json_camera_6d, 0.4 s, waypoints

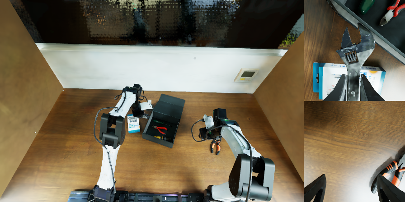R 316 205 860, -7 39 92, 99 -8 11, 63. L -76 99 959, 18 61 77, 29 72 -64, 16. Camera 901, 2 -62 -78
{"right": {"position": [0.316, 0.205, 0.860], "rotation": [-0.117, -0.918, 0.380, 0.991, -0.082, 0.107], "gripper": 0.063}, "left": {"position": [-0.076, 0.099, 0.959], "rotation": [0.941, -0.337, 0.044, 0.286, 0.716, -0.636], "gripper": 0.016}}

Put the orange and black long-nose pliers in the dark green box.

{"right": {"position": [0.377, 0.232, 0.861], "rotation": [0.172, -0.917, 0.359, 0.984, 0.145, -0.101], "gripper": 0.064}, "left": {"position": [-0.006, 0.099, 0.915], "rotation": [0.967, -0.142, -0.214, -0.028, 0.771, -0.636], "gripper": 0.000}}
